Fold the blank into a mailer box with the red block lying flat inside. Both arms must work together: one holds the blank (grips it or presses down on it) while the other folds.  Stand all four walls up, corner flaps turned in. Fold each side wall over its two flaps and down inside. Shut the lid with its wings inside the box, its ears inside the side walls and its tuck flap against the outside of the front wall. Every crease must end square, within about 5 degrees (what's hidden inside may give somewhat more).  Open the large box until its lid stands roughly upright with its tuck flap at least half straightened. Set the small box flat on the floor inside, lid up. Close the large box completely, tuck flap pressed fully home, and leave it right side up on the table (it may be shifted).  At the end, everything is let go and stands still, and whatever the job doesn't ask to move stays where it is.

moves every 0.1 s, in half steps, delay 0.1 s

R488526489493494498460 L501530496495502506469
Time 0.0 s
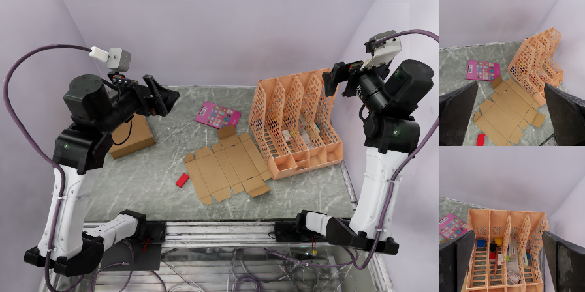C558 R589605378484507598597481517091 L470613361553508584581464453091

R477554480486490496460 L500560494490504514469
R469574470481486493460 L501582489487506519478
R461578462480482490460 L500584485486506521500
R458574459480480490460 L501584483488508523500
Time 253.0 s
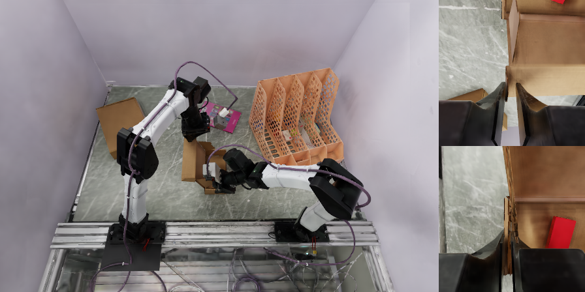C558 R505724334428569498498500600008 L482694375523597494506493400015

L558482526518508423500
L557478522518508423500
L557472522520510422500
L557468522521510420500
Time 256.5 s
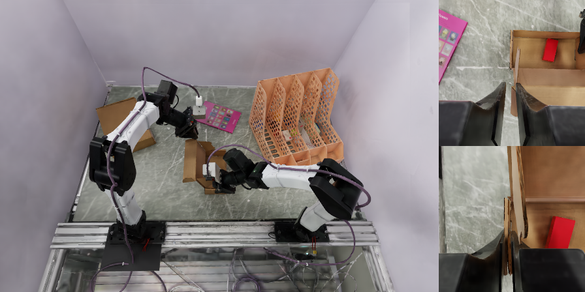C558 R505724334428569498498500600007 L488691378579562500501498400015

L500498500500500500534
L500494500499500498534
L500494500499500498524
L500496500
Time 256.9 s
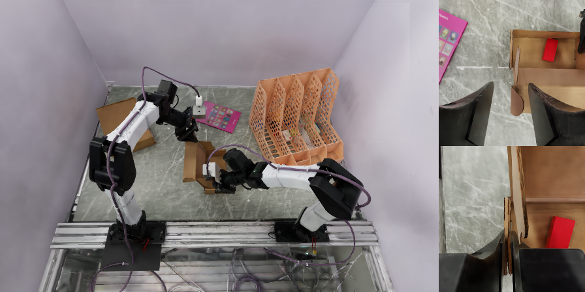C558 R505724334428569499498500600007 L488691378578562500502498400049

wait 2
L497502497500500485500
L491504499502502472500
L489508497502502460500
L482508497503502451500
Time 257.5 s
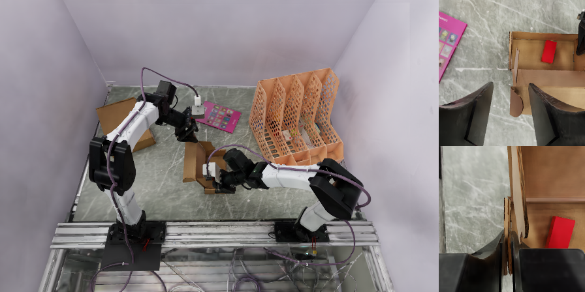C558 R505724334428569499498500600007 L488692377581559499502496400049

L493494498508502460500
L499482498512506458500
L502478499516506457500
L499480496515506460500
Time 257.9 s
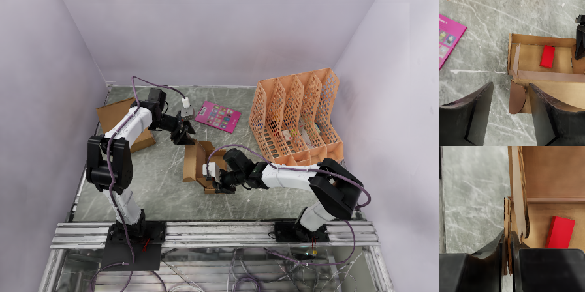C558 R504724334428569499498500600007 L485695378589545499503493400049

L492486494512504458500
L492484496513504456500
L494486494512504458500
L496486495509504470500
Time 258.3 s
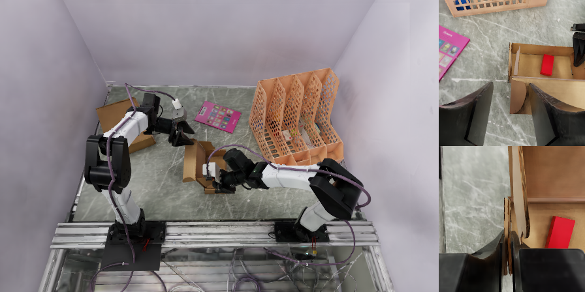C558 R504724334428569499498500600007 L484696378595530500502494400049

L501484496510504478500
L502486493508504485500
L499492492505502488500
L499496490501502491500
